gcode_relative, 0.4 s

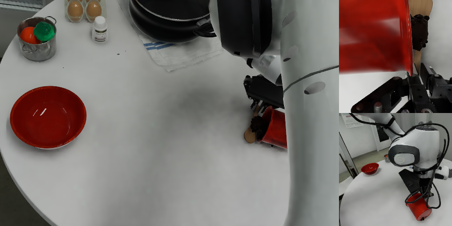R 594 -220 16, 2 3 -100, 45 89 3, 9. Camera 1 197 862, 55 -18 -81, -10 -98 15

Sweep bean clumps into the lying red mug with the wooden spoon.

G91 G1 X9.9 Y-3.8 Z9.3 A12.6 B-10.3 C2.0 S0.1
